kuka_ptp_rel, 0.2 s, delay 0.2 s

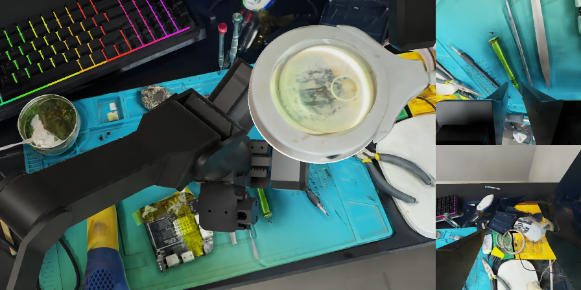R joints -1 68 65 -37 1 1, 351 -318 247, 75 -3 -66, -4 -100 0, 86. L joints -53 120 84 -28 3 145, 287 -88 35, 22 -39 -90, 36 89 -29, 17. Camera -50 25 792, 44 -9 -89, -20 -98 1

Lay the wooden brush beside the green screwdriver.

L: PTP_REL {A1 6.51, A2 -9.02, A3 -8.98, A4 -1.28, A5 -3.82, A6 -0.03}
L: GRIP(16.8)
